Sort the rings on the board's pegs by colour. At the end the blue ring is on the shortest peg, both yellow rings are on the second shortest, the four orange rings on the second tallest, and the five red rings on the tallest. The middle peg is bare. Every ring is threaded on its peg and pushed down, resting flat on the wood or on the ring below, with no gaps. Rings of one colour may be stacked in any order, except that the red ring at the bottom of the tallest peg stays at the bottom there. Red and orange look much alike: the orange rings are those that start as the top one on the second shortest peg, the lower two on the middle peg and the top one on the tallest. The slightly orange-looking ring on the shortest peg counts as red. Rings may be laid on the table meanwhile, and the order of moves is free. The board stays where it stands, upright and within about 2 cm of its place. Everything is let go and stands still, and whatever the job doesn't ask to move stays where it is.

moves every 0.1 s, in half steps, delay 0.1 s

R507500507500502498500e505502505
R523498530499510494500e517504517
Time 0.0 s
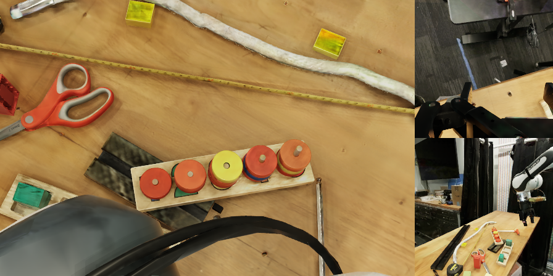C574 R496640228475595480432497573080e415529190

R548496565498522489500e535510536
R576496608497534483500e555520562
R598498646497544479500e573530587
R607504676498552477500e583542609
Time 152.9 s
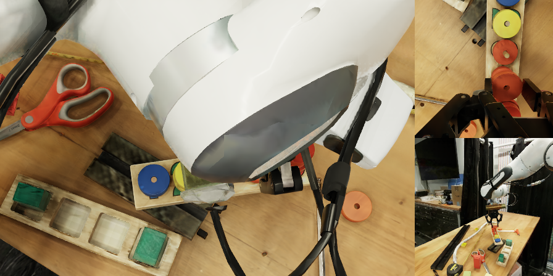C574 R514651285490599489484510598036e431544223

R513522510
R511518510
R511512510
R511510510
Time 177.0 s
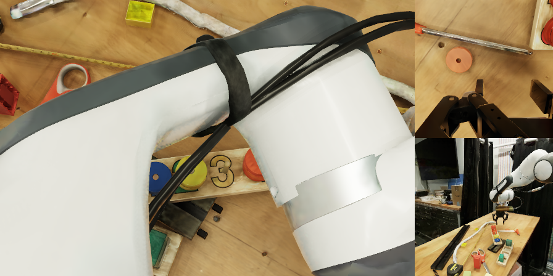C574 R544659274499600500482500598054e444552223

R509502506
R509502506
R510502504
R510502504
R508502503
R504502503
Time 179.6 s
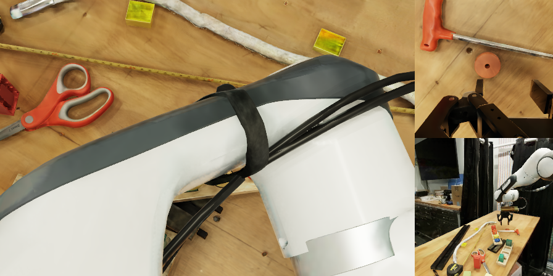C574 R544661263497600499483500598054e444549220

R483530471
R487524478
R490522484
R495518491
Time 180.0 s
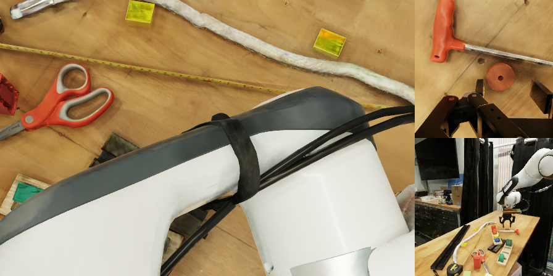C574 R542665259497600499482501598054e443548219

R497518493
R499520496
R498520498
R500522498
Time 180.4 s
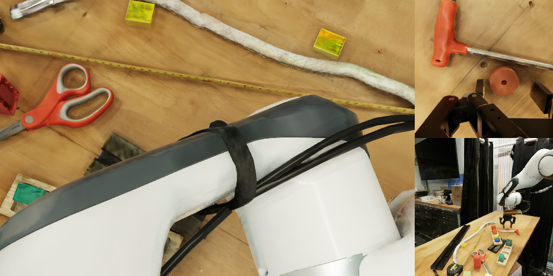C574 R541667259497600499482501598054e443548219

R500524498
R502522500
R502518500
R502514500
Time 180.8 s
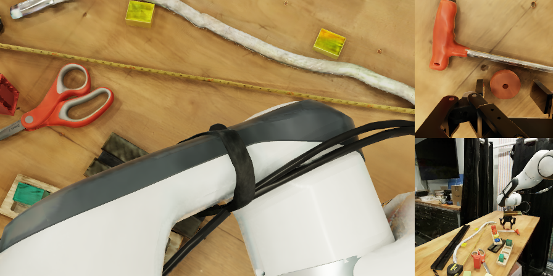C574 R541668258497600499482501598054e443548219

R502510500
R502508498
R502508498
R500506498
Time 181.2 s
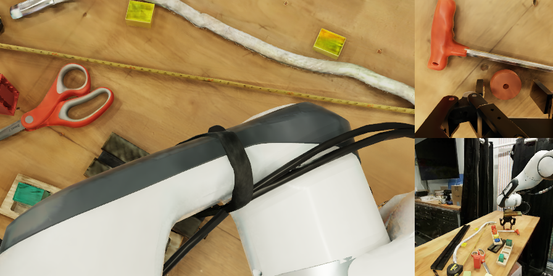C574 R541669258499600499482500598054e444549219

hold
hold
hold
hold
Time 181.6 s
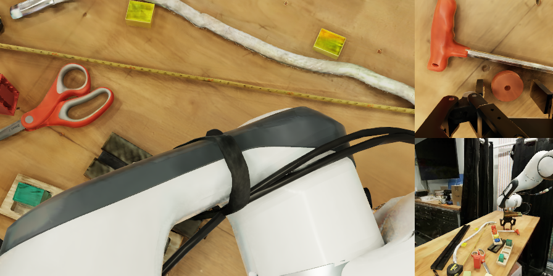C574 R541670258499600500482500598054e444549219

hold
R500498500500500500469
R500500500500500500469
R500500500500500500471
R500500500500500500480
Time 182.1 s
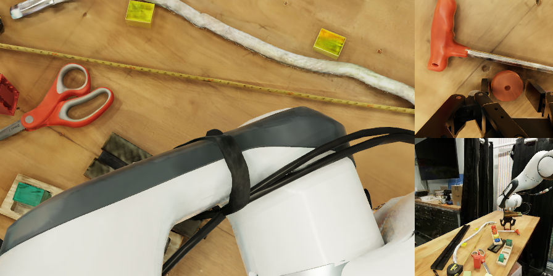C574 R542670258499600500482500598040e444549219

R500500500500500500487
R500500500500500500487
R500500500500500500487
hold
R500492502
R500484502
R499462504
R497442504
R493414507
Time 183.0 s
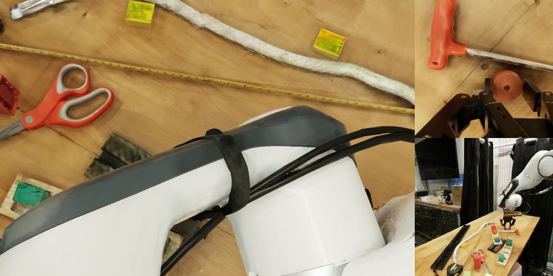C574 R542669259500600500482500598036e443548218

R484394510
R472378522493502505490
R460370534489504504490
R445380552487506506490
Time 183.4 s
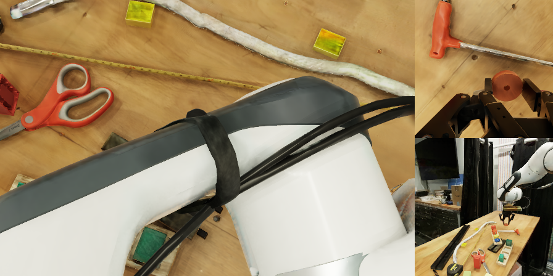C574 R541657261500600503481497598036e440544216

R434394566485508506490
R432426566483508505490
R437452565481508503490
R444470556481508503490
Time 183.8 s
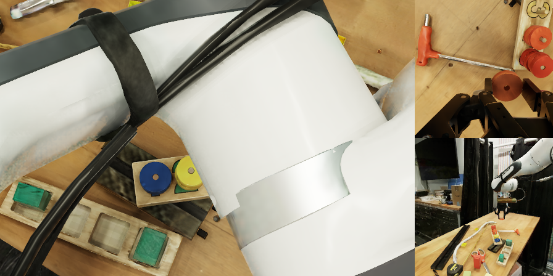C574 R530640274496600500481499598036e433540215

R447494552483508503490
R449512552483508503490
R454522547483508503490
R469542531484508501490
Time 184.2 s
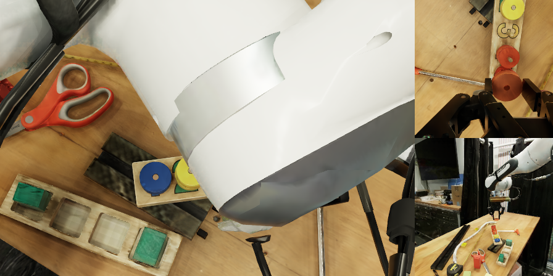C574 R520639284493600497482502598036e431541217

R483550515486508500490
R496552501486508498490
R505548497488506496490
R505540497490506496490
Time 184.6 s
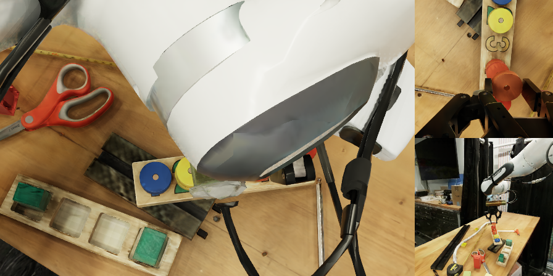C574 R516646288491599493483505598036e431543221

R502530498493506495490
R502524498495506495490
R501522496495506495490
R501522494494506497490
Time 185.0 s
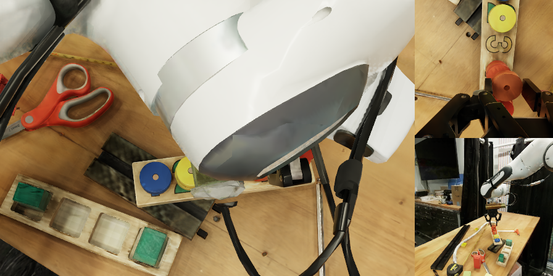C574 R516650288491599492483506598036e432544223

R501522494494506497490
R501524496494506497490
R500520498495506495490
R502514498495506495490
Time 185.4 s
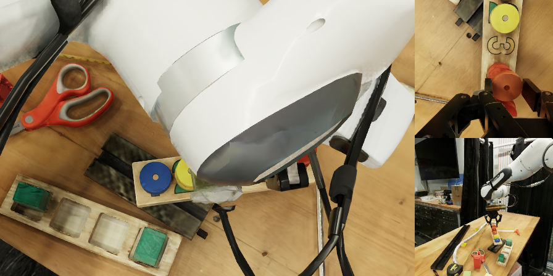C574 R516653287491599492483507598036e432544223

R502508498496506497490
R502504498496506497490
R502504498496506497490
R502504498496506497490
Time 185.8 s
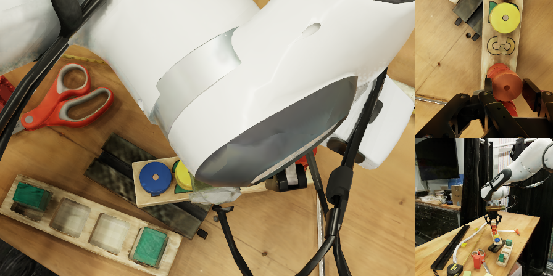C574 R516654287491599492483507598036e433545223

R502504498496504497490
R502502498
hold
R503500496
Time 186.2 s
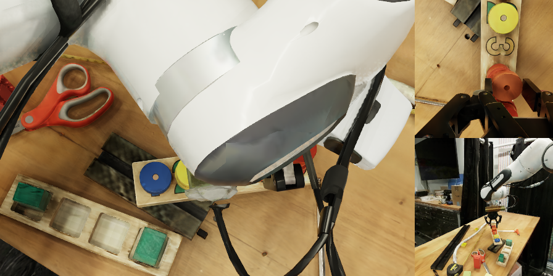C574 R515654287491599492485507599036e433545223

R503500496
R503500496
hold
hold
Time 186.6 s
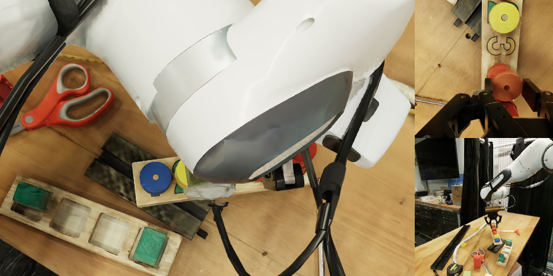C574 R516654287492599491485508599036e432545224

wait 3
R502502500
R506506501
R506506501
R506504501
R504502501
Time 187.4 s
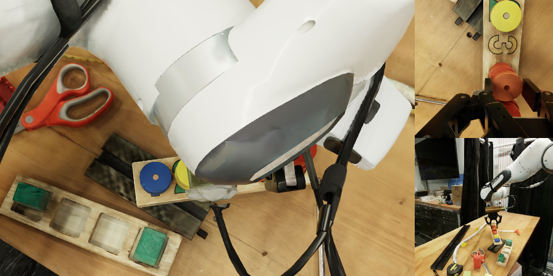C574 R516655287493599490486509599036e433545224

hold
R504498503
hold
hold
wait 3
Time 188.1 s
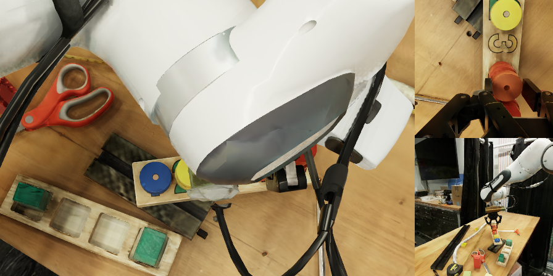C574 R516655287493599490486509599036e433545224

hold
hold
hold
hold
hold
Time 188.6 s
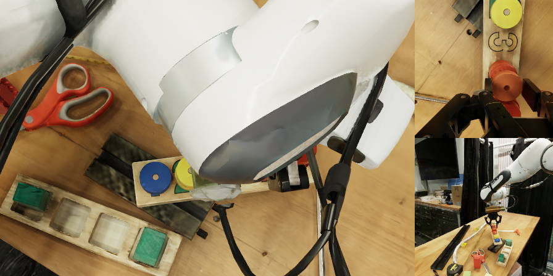C574 R517655287493599490485509599036e433545224

R496500501
R496500501
R496500501
R498500502
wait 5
R498506500
R498512500
R498510500
R500508500
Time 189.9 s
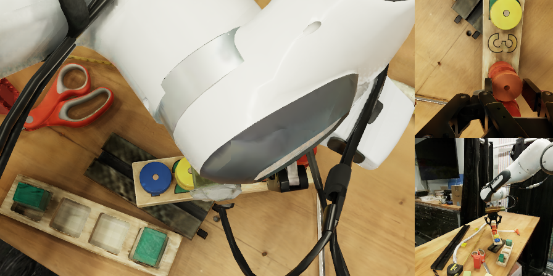C574 R517656287492599490485509599036e433546224

R500504500
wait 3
R500502500
R498504498
R498506498
R498508498
R498508498
R498508498
R498506498
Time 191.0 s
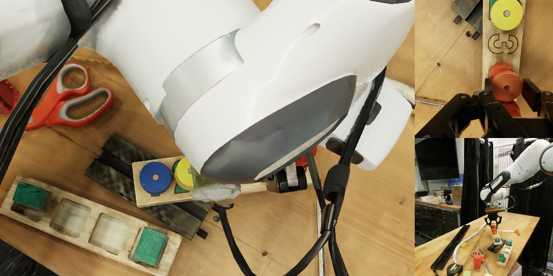C574 R516657287492599490485509599036e433546225

R498506498
R498504498
hold
hold
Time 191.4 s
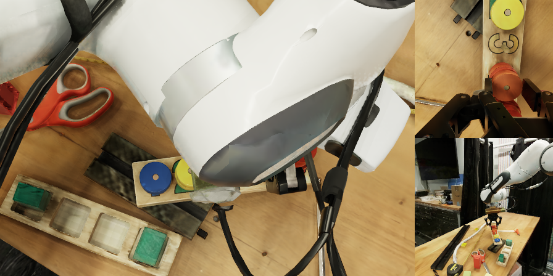C574 R517657287492599490485509599036e433546225

hold
hold
R496498497
R496498497
R496498497
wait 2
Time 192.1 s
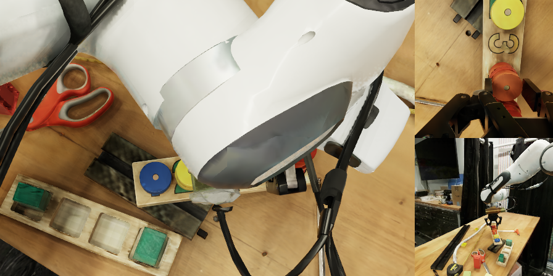C574 R517658287493599491485508599036e433546225

hold
hold
hold
hold
R500500500498500500518
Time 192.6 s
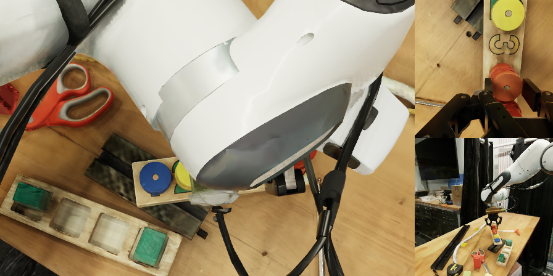C574 R516657287492599491485508599036e433546224

R500498500498500500518
R500498500498500500518
R500498500498500500511
R502490502
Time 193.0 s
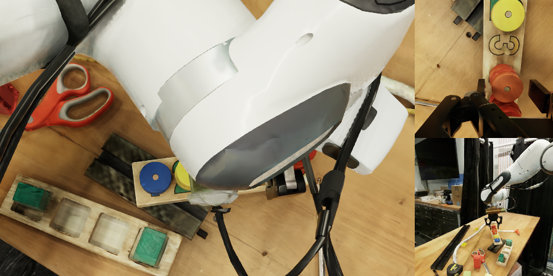C574 R516658287492599491485508599052e433546224

R502482502
R503462505498500500526
R505444505498500500526
R509418508498500500523
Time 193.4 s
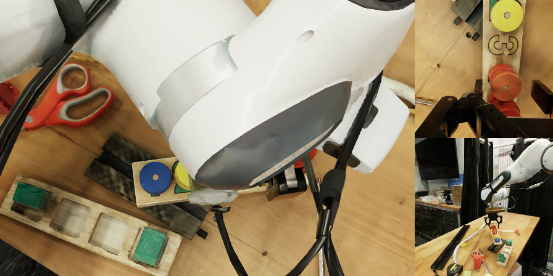C574 R516656287492599491485508599060e433545224

R511402508498500500515
R513408506496500497508
R516422503
R514454498494502497500
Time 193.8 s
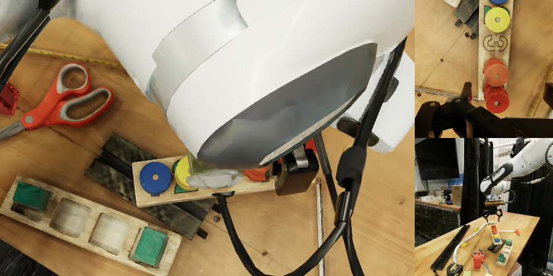C574 R516643289492599493484506599080e431543221

R513478496492502497500
R513494494492504497500
R513498494492504497500
R513498494492504497500
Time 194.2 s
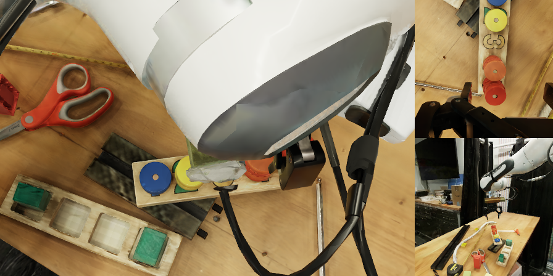C574 R516639289492599493484506599080e431542220

R513498494492504497500
R512498498494504499500
R510500502
R507502505
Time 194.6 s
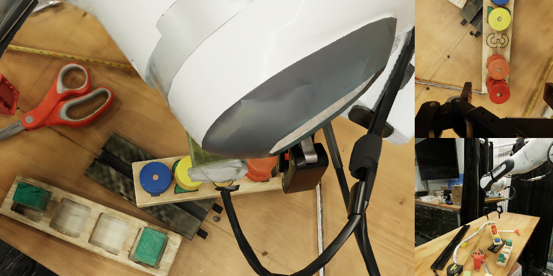C574 R517638288492599491485508599080e431542221

R505504505
R502504502
hold
hold
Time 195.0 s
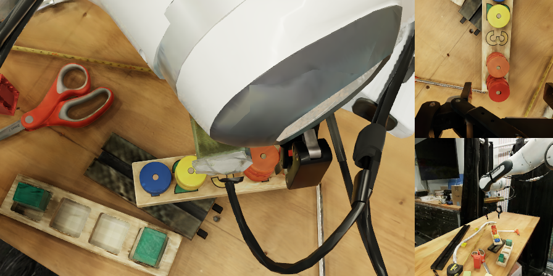C574 R518639289492599490486509599080e432543222

hold
hold
hold
hold
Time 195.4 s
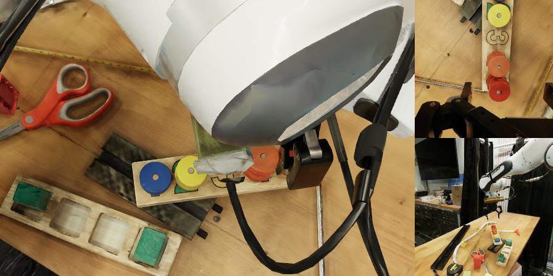C574 R518639289492599490486509599080e432543222

hold
hold
hold
hold
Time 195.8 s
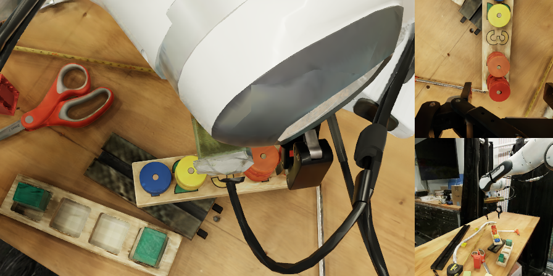C574 R518639289492599490486509599080e432543222

hold
hold
hold
hold
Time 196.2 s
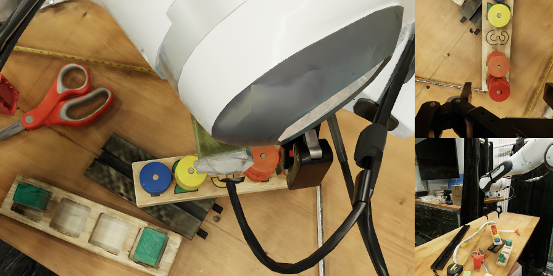C574 R518639289492599490486509599080e432543222

done
